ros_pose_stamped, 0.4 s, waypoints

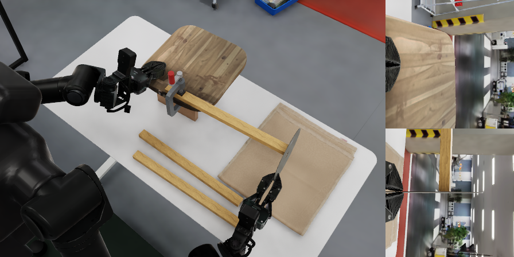R 509 -449 150, 99 13 3, 12 -99 3, 2. L 590 76 210, 94 0 -33, 0 -100 1, 0. Camera -68 -611 1270, 41 35 -84, 64 -77 -1
right_pose: {position: {x: 0.5095, y: -0.4487, z: 0.1502}, orientation: {x: -0.694, y: -0.054, z: -0.717, w: 0.034}}
right_gripper: {position: 0.0020}
left_pose: {position: {x: 0.5898, y: 0.0759, z: 0.2096}, orientation: {x: 0.815, y: 0.003, z: 0.579, w: 0.001}}
left_gripper: {position: 0.0000}

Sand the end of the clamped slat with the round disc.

right_pose: {position: {x: 0.5103, y: -0.4463, z: 0.1297}, orientation: {x: -0.696, y: -0.052, z: -0.715, w: 0.036}}
right_gripper: {position: 0.0000}
left_pose: {position: {x: 0.5886, y: 0.0760, z: 0.2067}, orientation: {x: 0.818, y: 0.001, z: 0.575, w: 0.001}}
